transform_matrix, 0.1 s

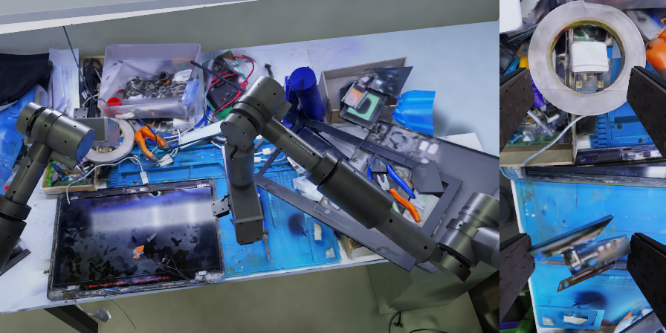R 396 23 79, -4 -1 -100, 100 4 -4, 62. L 627 311 83, 46 -5 -89, -10 -100 0, 65. Camera 39 61 912, 50 -7 -86, -14 -99 0
right matrix: -0.040 0.998 -0.041 0.396 0.999 0.040 -0.007 0.023 -0.005 -0.041 -0.999 0.079; gripper: 0.062
left matrix: 0.881 -0.099 0.462 0.627 -0.087 -0.995 -0.047 0.311 0.464 0.001 -0.886 0.083; gripper: 0.065

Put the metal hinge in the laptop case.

right matrix: -0.037 0.998 -0.043 0.397 0.999 0.037 -0.003 0.020 -0.002 -0.044 -0.999 0.084; gripper: 0.051
left matrix: 0.884 -0.092 0.457 0.627 -0.083 -0.996 -0.041 0.313 0.459 -0.002 -0.888 0.081; gripper: 0.066
